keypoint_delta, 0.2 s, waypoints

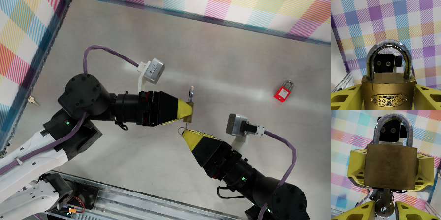R 47 413 62, -79 -16 59, 2 96 28, 19. L 42 406 109, 100 -1 -6, -2 -98 -18, 47. Camera 748, 1 96 27, 100 -1 0

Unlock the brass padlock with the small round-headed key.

R506506505506509509504473500 L502500497500544500498456483
